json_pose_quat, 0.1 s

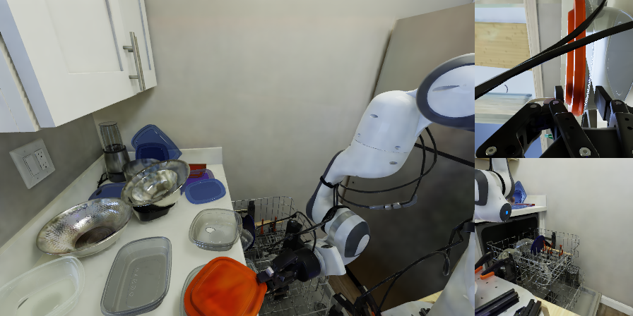R 189 388 74, -18 98 7, -1 7 -100, 40. Camera -89 531 551, 87 -25 -42, -27 -96 1
{"arm": {"position": [0.189, 0.388, 0.074], "rotation": [0.730, -0.678, -0.063, 0.065], "gripper": 0.040}}

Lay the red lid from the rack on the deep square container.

{"arm": {"position": [0.189, 0.386, 0.076], "rotation": [0.729, -0.678, -0.064, 0.065]}}
